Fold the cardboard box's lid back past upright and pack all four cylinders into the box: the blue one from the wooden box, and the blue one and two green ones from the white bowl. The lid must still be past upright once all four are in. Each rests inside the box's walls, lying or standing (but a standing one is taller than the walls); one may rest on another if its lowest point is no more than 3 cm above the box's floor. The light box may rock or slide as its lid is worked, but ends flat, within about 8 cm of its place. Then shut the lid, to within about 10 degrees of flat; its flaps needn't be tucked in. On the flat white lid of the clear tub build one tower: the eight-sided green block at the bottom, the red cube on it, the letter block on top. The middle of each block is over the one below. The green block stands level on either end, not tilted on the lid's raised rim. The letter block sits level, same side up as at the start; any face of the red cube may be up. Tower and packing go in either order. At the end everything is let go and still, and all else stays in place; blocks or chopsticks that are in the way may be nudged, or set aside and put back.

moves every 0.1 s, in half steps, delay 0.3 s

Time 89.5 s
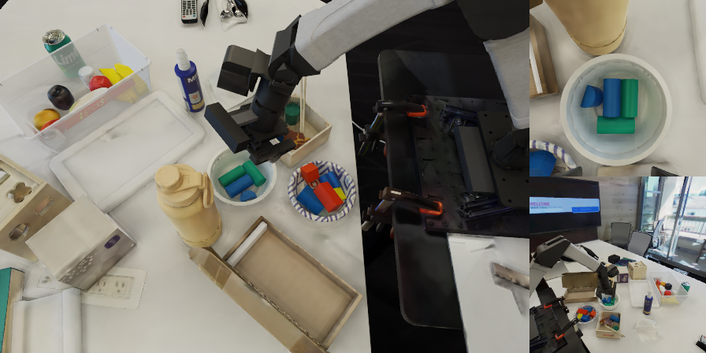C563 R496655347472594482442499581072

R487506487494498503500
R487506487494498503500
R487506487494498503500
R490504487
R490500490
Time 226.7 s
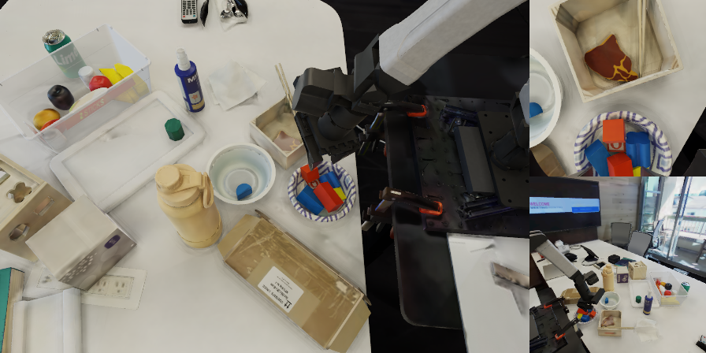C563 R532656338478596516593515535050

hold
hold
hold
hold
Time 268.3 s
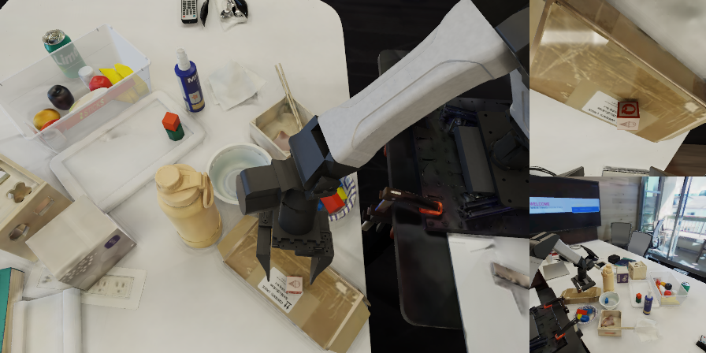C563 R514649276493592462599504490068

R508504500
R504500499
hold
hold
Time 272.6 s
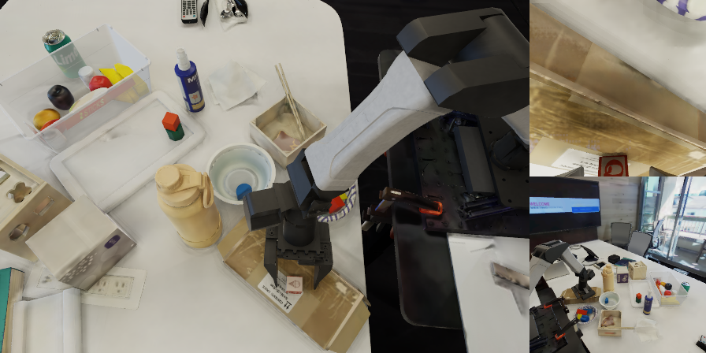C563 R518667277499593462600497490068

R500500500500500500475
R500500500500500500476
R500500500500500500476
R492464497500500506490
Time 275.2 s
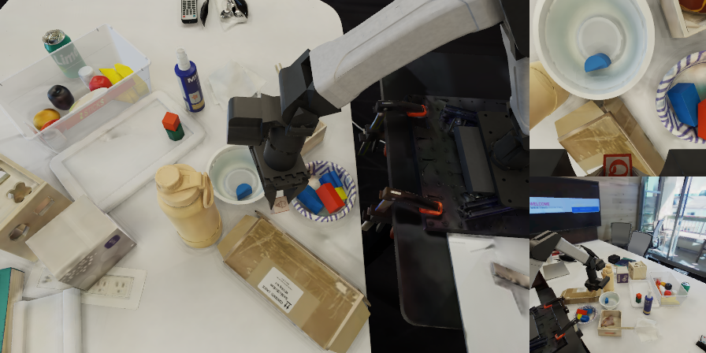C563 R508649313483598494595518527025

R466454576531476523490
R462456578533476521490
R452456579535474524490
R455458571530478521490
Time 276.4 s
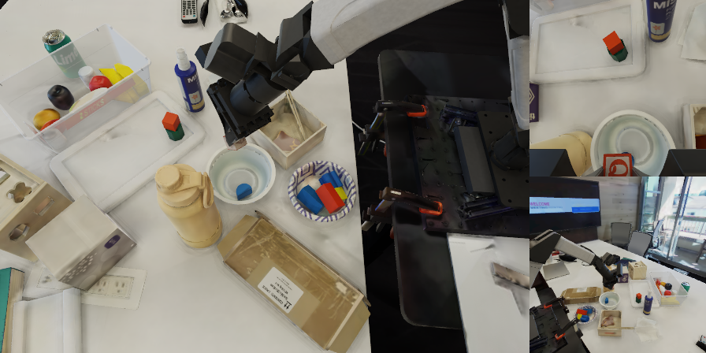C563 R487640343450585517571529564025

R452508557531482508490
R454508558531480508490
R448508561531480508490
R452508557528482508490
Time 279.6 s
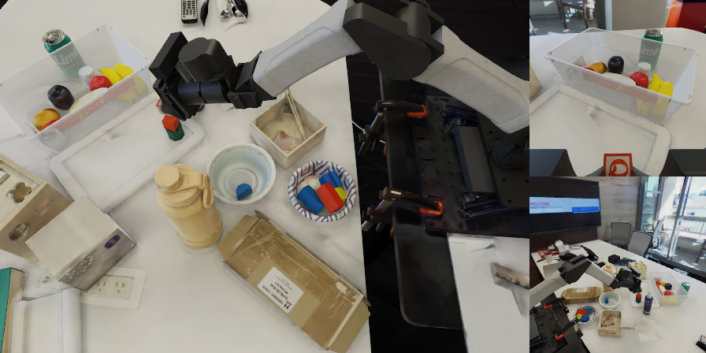C563 R445651374414542527531503595024

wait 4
R497504497501500504490
R494510497501500507490
R497522497500500506490
R503540497499500501490
R506542494
R507536496
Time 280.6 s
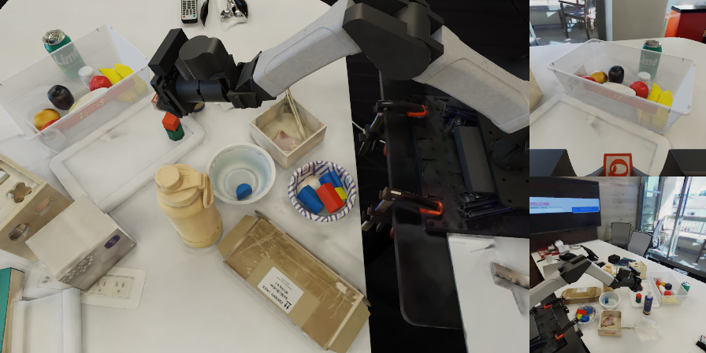C563 R443648374411537528531503595024

R507528496
R507526496497500497490
R508530494497500494490
R511534494496500493490
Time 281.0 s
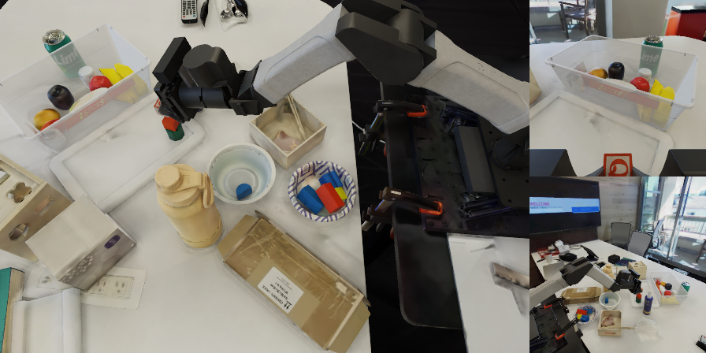C563 R443652374411536528531503595024

R511534494497500494490
R511532494497500494490
R511534494496500493490
R511536494496500493490
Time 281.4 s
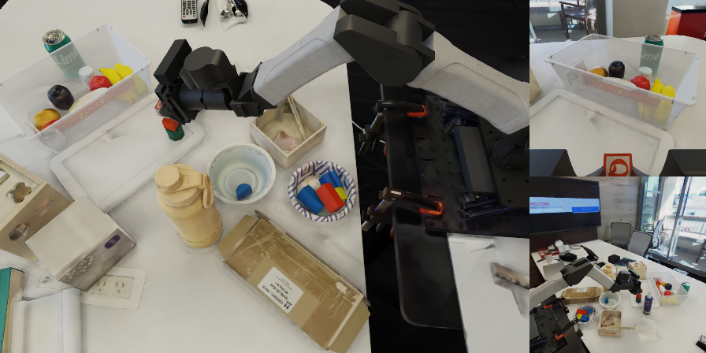C563 R443654374411536528531503595024

R511538494496502493490
R513536496496502493490
R513534496497502494490
R511532497497502494490
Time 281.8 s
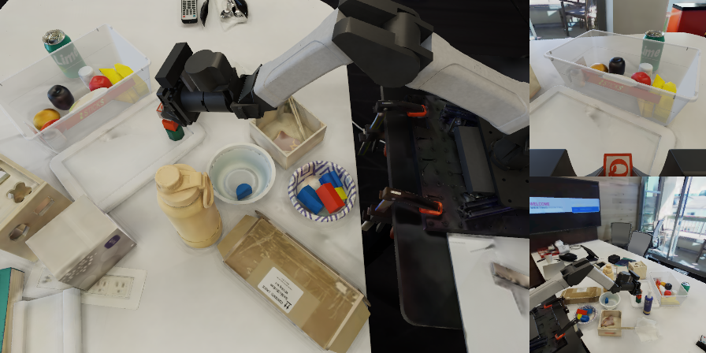C563 R444656374411537527531503595024

R513534496497502494490
R514538494497502492490
R516544496497502492490
R517548494496502490490
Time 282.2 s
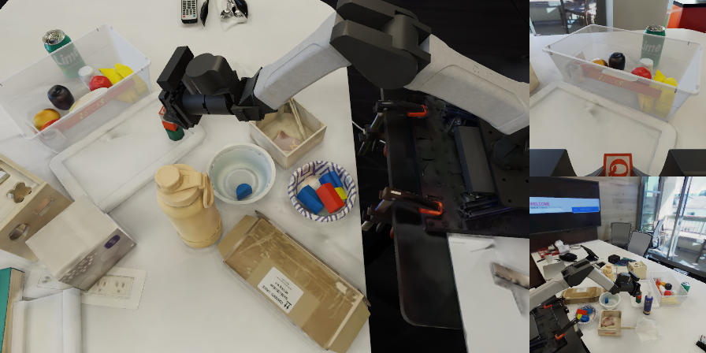C563 R444658374412538527531503595024

R500500500500500500490
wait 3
R501502499500500500529
R501504499500500500529
R501504499499500499527
R503506500499500499506
R501504499
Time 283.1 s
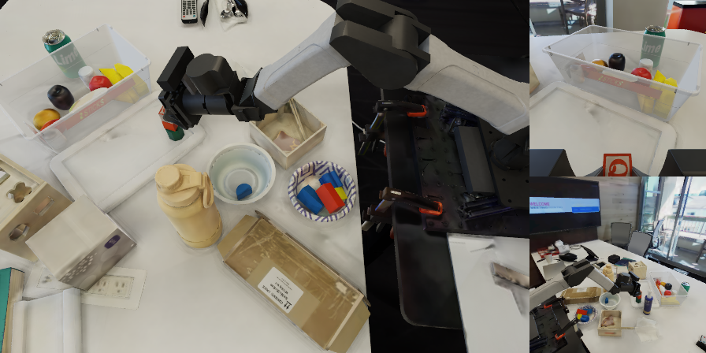C563 R444658374411538527531503595036

R501504499
R501504499
R501504499
R490456501501500507500
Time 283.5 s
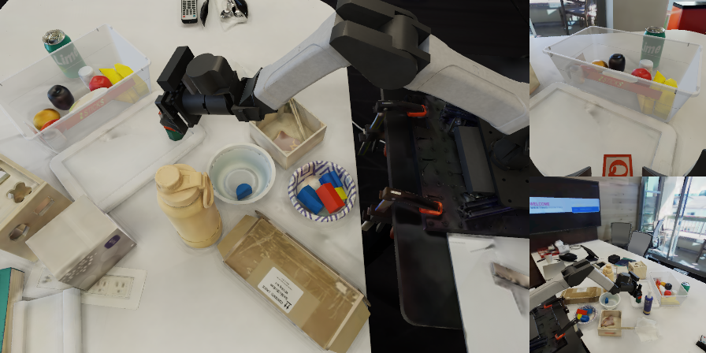C563 R444658374411538527530503595053

R479408504503500514500
R482382504504500516500
R484352504504500518500
R486358503504500518500
R516374496504500516500
R552408487501500510500
R571436483
R554446486
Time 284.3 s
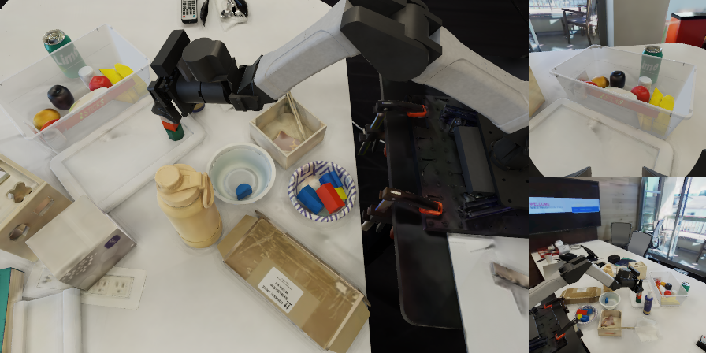C563 R442645374409532527530504595053

R542438489
R538430490503500508500
R535428490503500508500
R528430491503500508500
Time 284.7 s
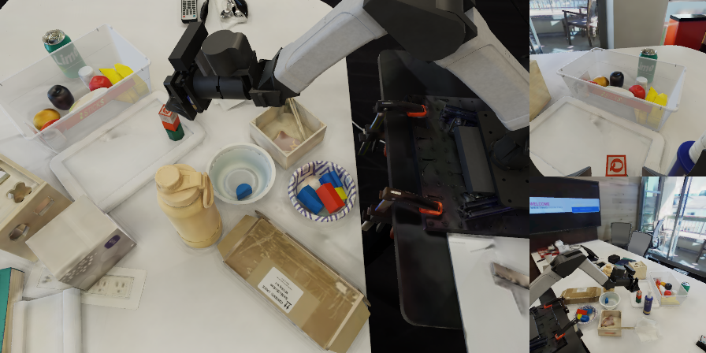C563 R451642372410533527530504595053

R524436493503500508500
R521442496503500508500
R521446496501502507500
R520446494501500507500
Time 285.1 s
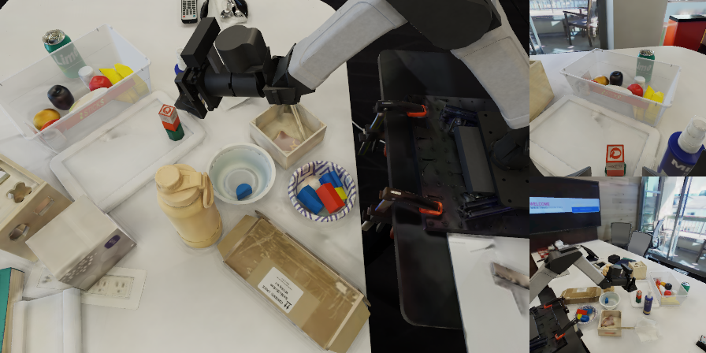C563 R458638371410533527530504595053

R518444496503500508500
R517442497501500510500
R513446496501500510500
R507450496503500508500
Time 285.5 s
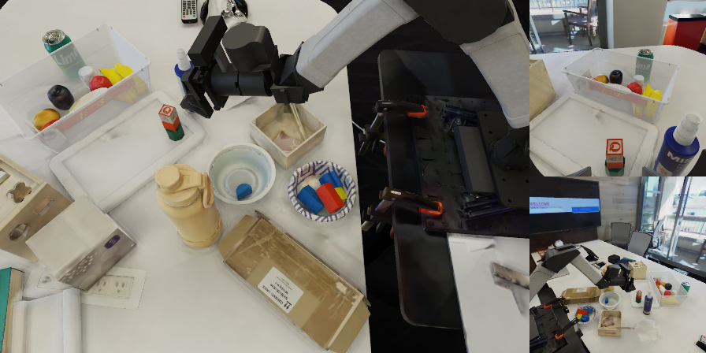C563 R460637370410534527530504595053

R506452497503500508500
R504454499501500507500
R504454499501502507500
R504452499501500507500
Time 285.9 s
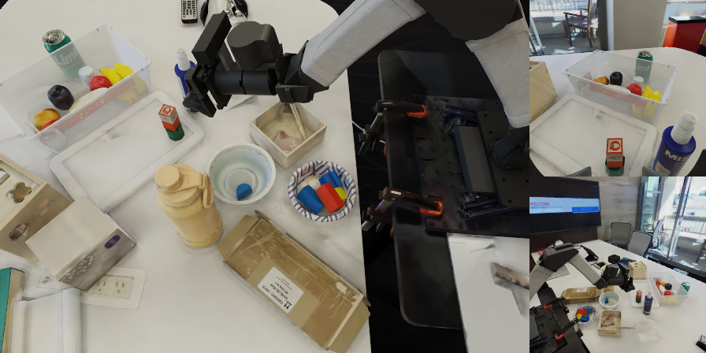C563 R462636369409533527530504595053

R501458501501502507500
R501472501
R503494500
R503508500
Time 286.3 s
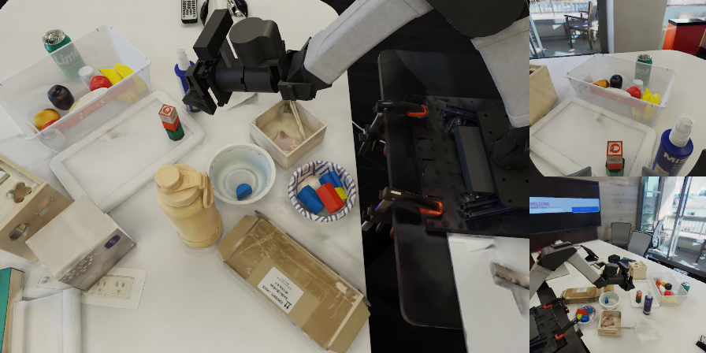C563 R462633369409531527530504595053

R503510500
R501506501
R500506500
R500506500
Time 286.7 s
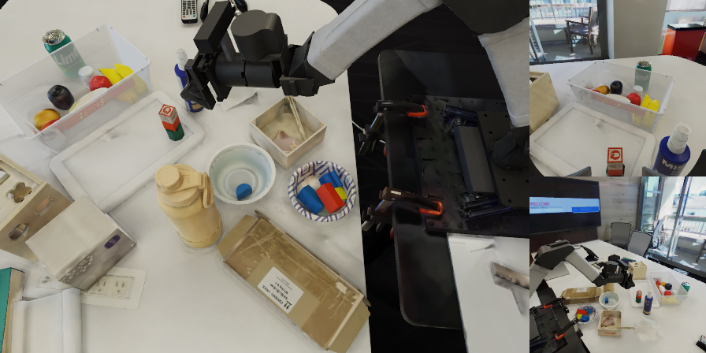C563 R462629369408529528530504595053

R501506501
R500504500
R500506500
R500506500
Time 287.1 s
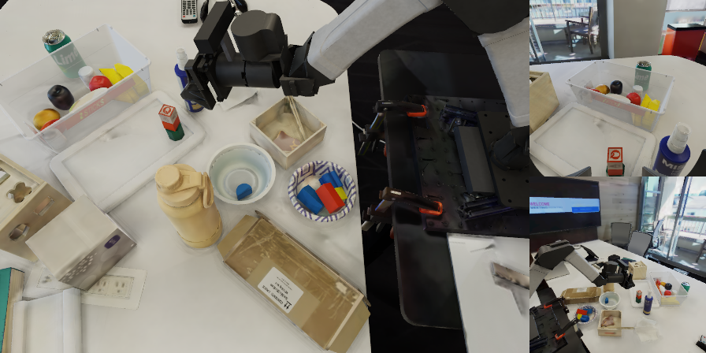C563 R462629369408529528530504595053

R500506500
R500506500
R500506500
R500504500
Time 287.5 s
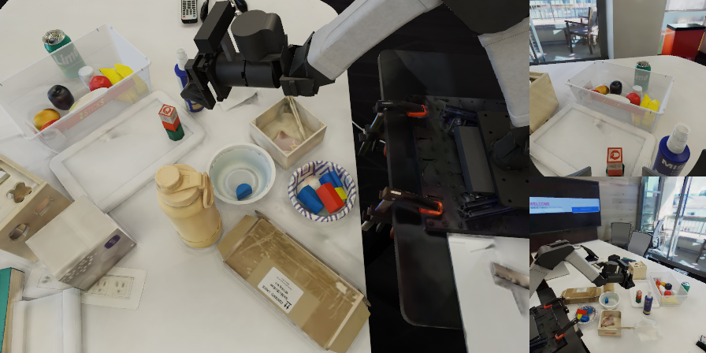C563 R462629369408529528530504595053

R500504500
R500504500
R500504500
R500504500
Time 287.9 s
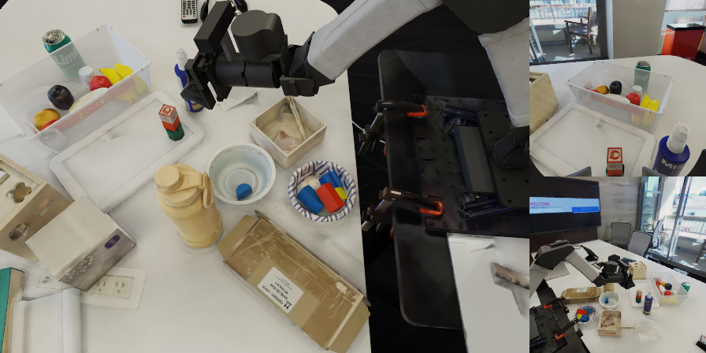C563 R462629370408529528531504595053

R500504500
R500504500
R500504500
R500504500
R500504500
hold
hold
R500504500
done
